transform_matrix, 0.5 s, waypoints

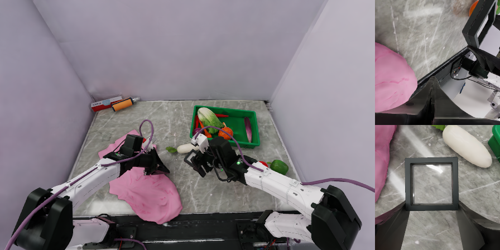R 265 -63 123, 50 59 -63, 76 -65 0, 68. L 234 81 117, 19 -75 -64, 10 -63 77, 0. Camera -73 5 823, 62 -3 -79, -4 -100 1
right matrix: 0.408 0.764 0.500 0.265 0.484 -0.645 0.591 -0.063 0.774 0.001 -0.633 0.123; gripper: 0.068
left matrix: 0.977 0.095 0.190 0.234 0.207 -0.633 -0.746 0.081 0.049 0.768 -0.638 0.117; gripper: 0.000

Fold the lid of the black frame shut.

right matrix: 0.509 0.638 0.578 0.308 0.404 -0.770 0.494 -0.102 0.760 -0.018 -0.649 0.129; gripper: 0.058
left matrix: 0.978 0.095 0.188 0.234 0.205 -0.632 -0.747 0.081 0.048 0.769 -0.637 0.118
